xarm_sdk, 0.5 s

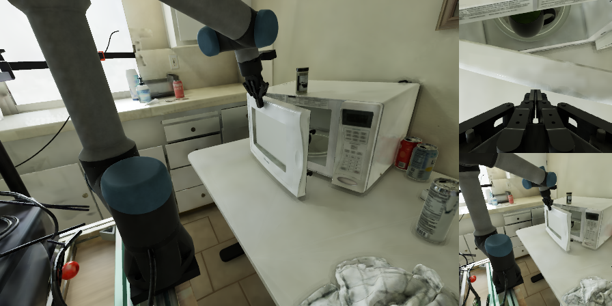R 447 284 300, 25 2 -97, 9 -100 0, 1. Camera 28 -392 469, 35 84 -42, 90 -42 -9
arm.set_servo_cartesian([447.4, 284.3, 300.2, 179.8, -14.6, 4.9])
arm.set_gripper_position(12)

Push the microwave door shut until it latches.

arm.set_servo_cartesian([469.5, 259.1, 303.1, 180.0, -13.3, 8.0])
arm.set_gripper_position(3)
